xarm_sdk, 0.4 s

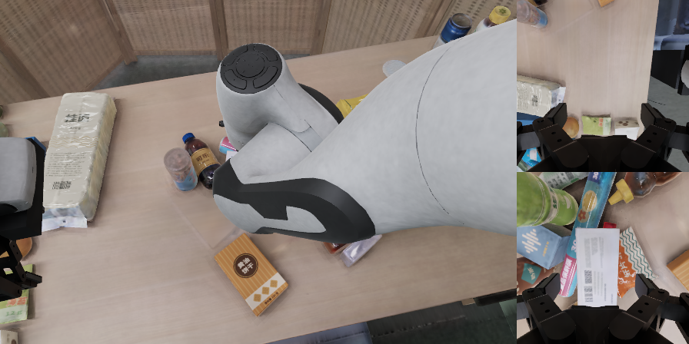R 484 -68 148, 18 -5 -98, -94 28 -19, 85. L 332 252 324, 1 2 -100, -100 -1 -1, 85. Camera 150 -1 770, 44 -9 -89, -21 -98 0
right.set_servo_cartesian([483.7, -67.9, 148.0, -169.3, 0.0, -106.6])
right.set_gripper_position(847)
left.set_servo_cartesian([332.2, 252.1, 323.7, -179.5, 0.9, -89.5])
left.set_gripper_position(849)

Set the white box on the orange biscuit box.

right.set_servo_cartesian([486.9, -64.8, 148.5, -168.9, 0.0, -106.8])
left.set_gripper_position(850)
